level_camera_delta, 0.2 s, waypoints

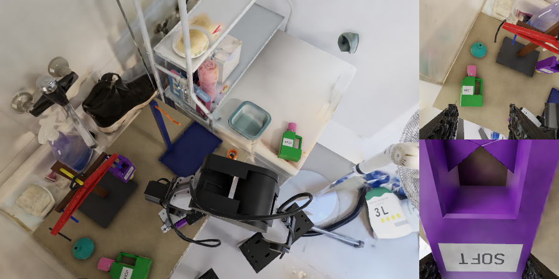R -50 887 142, 10 99 9, -56 -2 83, 56. L -213 513 -64, -57 78 27, 21 -18 96, 42. Camera 987, 0 92 39, 100 0 0

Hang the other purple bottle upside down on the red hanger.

R512498496497500493459 L504514488488504502501
